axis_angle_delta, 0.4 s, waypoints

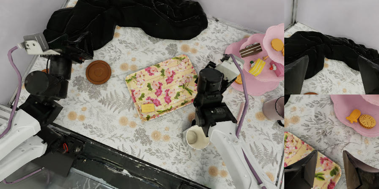R 438 -167 123, 85 -20 -49, -22 -98 2, 45. L 351 299 258, 96 26 10, 20 -90 39, 86. Camera 153 2 765, 19 8 -98, 36 -93 0

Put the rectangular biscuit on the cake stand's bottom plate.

right position: -3.5 4.5 1.6; rotation: 0.01 0.02 1.00 35.3; gripper: 4.5
left position: 0.0 0.0 0.0
